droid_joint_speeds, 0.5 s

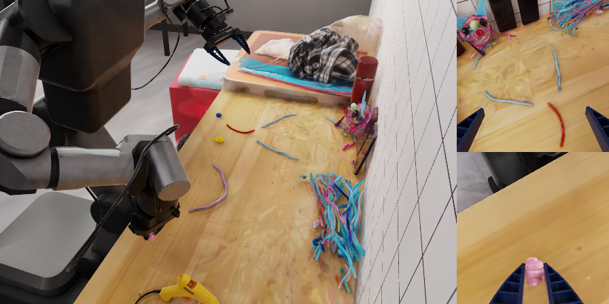R joints -41 -65 60 -104 98 -74 -19, 227 -241 64, -31 15 -94, 47 88 -2, 18. L joints 31 24 56 -124 -88 -77 -35, 248 414 255, 76 -31 -57, -39 -92 -3, 102. Camera 614 -822 831, -24 76 -61, 95 30 -1

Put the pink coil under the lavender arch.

[-0.34, 0.51, 0.17, 0.11, 0.10, 0.01, 0.81, 0.89, 0.00, 0.00, 0.00, 0.00, 0.00, 0.00, 0.00, 0.00]
